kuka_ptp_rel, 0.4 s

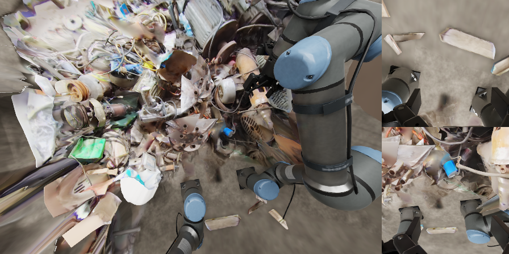R joints -70 -110 -49 -136 102 24, 490 -115 437, -45 6 -89, -14 -99 0, 88. L joints -193 -63 -102 -104 90 60, -195 -42 382, 0 1 -100, -28 96 0, 88. Camera 385 222 913, 7 -10 -99, -18 -98 9

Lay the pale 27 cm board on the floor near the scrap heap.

L: PTP_REL {A1 -10.54, A2 -3.32, A3 2.23, A4 1.08, A5 0.00, A6 1.38}
